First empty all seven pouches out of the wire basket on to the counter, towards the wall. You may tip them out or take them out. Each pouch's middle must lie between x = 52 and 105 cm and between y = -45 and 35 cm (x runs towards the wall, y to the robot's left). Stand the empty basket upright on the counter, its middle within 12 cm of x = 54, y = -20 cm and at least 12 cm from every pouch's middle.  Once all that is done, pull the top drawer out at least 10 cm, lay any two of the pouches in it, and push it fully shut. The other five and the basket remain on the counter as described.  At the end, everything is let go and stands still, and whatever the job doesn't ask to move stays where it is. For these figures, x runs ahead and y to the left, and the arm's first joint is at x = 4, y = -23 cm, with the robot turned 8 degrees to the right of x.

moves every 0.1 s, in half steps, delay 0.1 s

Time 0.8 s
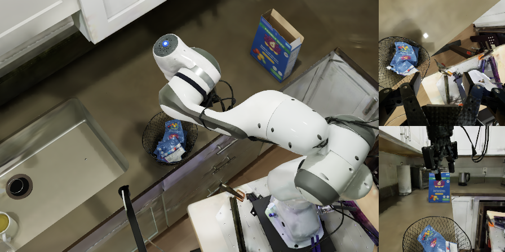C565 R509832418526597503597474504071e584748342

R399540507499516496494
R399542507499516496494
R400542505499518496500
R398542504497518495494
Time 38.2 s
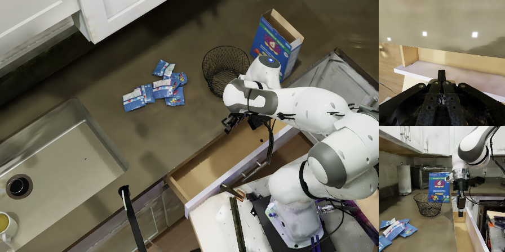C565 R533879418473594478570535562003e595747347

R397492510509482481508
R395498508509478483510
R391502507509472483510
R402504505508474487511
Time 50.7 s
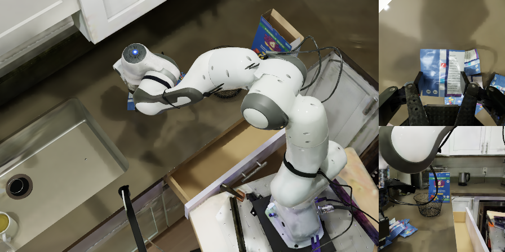C565 R460877445495600508501492600064e558760390

R591488443503560496490
R585490442503560496490
R583490444502560498490
R581490443500560498490
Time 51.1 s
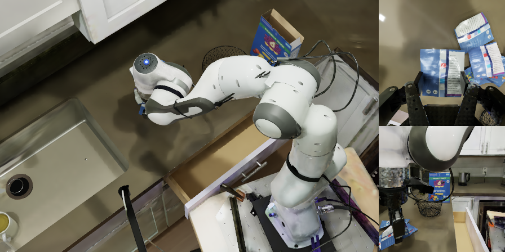C565 R473877436500600509532491594064e564753381

R581490443500560498490
R581488445500558498490
R583488444503558496490
R584488440503556494490
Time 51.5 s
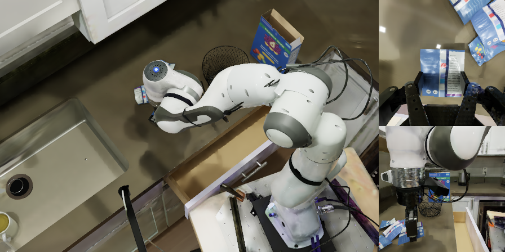C565 R484877429503600507557492581064e570750374

R585488434505548493490
R586488428506540491490
R572488436505530493490
R571486431508522491490
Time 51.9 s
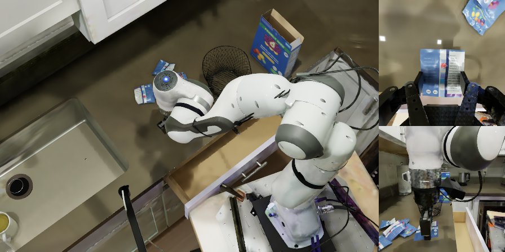C565 R494878420507599508572489568064e576748366

R572486427508516489490
R574488424510512488490
R577488420511510486490
R577486418513508484490
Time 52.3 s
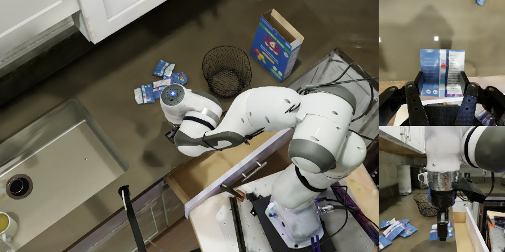C565 R503879411512599510575484564064e582747357

R579486419513506484490
R562484438510506488490
R563492440512504488490
R565500440512504488490
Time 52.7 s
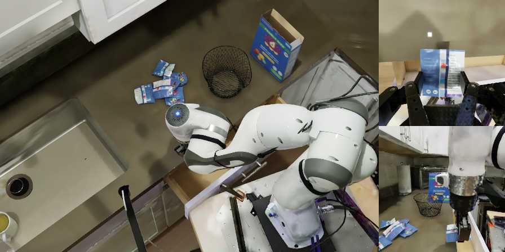C565 R512879401518597515574477563064e588747349

R563506440510504488490
R552530456510506490490
R541550475507506493490
R528560489505504495490
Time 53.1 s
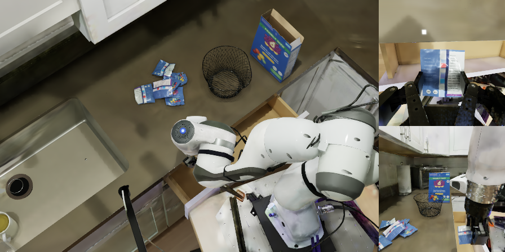C565 R519882394522596518573471562064e591748345

R516576503
R508588512
R504598513
R499580508
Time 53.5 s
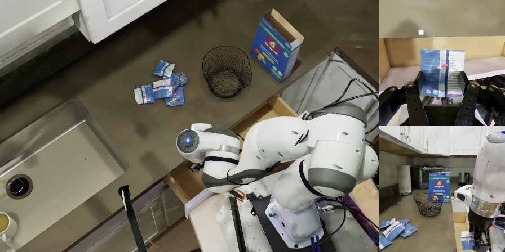C565 R523894395523595521573469561064e584747350

R499582506
R500584510
R501592514
R497574508
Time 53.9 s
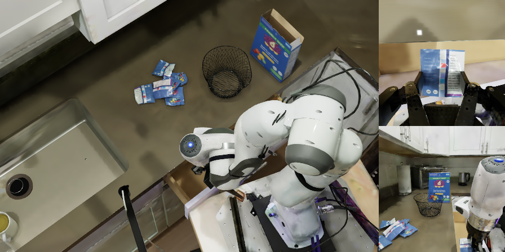C565 R526904397524595521573468561064e575748361

R498576510496506501490
R500578520498506502490
R507588530
R504574525
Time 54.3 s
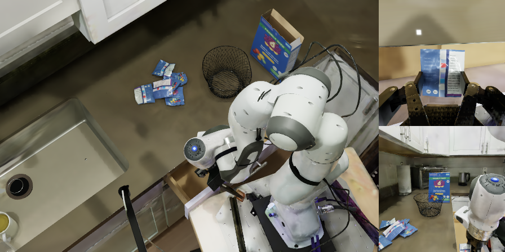C565 R529916399524595521573468561064e567752378

R504574523498506500490
R500568524
R499562526
R499558526
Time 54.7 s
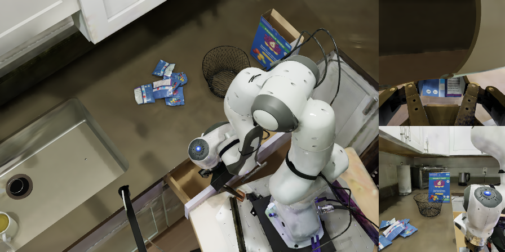C565 R533925401525595519573469560064e562757390

R498550524
R494542523
R492536521
R488526520
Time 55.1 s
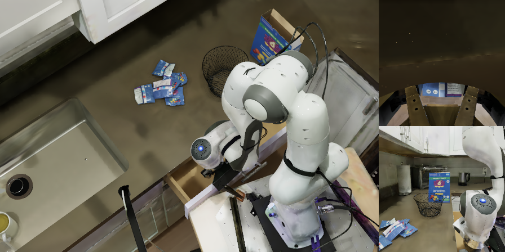C565 R535930402525595518574469560064e559762397

R487524518
R485524518
R485526516
R487528516
